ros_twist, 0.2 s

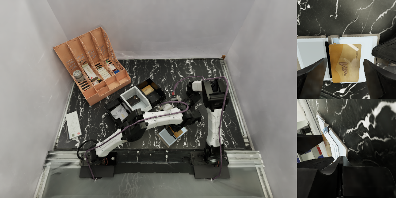R 227 -162 12, -50 71 -51, 31 -40 -86, 0. L 174 -122 33, 34 22 -91, 63 -78 5, 66. Camera -182 10 962, 51 1 -86, 0 -100 -2

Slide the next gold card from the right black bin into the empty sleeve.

right_twist: {linear: {x: 0.000, y: 0.000, z: 0.000}, angular: {x: 0.00, y: 0.00, z: 0.00}}
right_gripper: {position: 0.000}
left_twist: {linear: {x: -0.004, y: 0.007, z: 0.039}, angular: {x: 0.02, y: -0.01, z: -0.13}}
left_gripper: {position: 0.068}
